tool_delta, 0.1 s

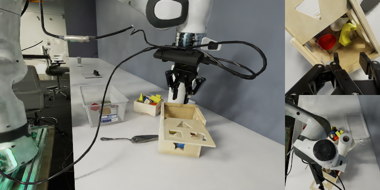R 144 168 496, 1 99 13, -75 -8 66, 41. Camera 351, 1 31 95, 100 -4 0

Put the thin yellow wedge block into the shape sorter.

R499496501500503501499
